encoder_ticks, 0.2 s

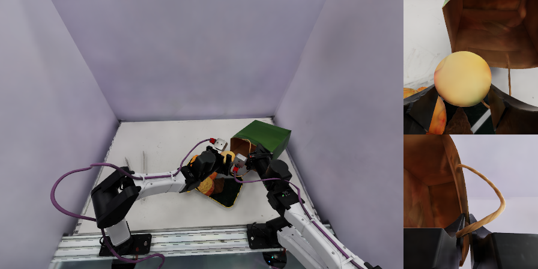R joints 15 42 22 14 5 -82, 315 -270 248, 98 17 -11, 13 -11 99, 8. L joints -59 104 63 24 -13 -17, 301 -130 167, 68 -67 -30, -63 -74 23, 70. Camera -93 -3 819, 65 -3 -76, -4 -100 0
2222,2524,2294,2209,2109,1113,8,1379,3231,2760,2319,1896,1849,70

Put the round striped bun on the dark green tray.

2134,2587,2333,2244,2008,1118,0,1371,3121,2676,2289,1890,1858,65
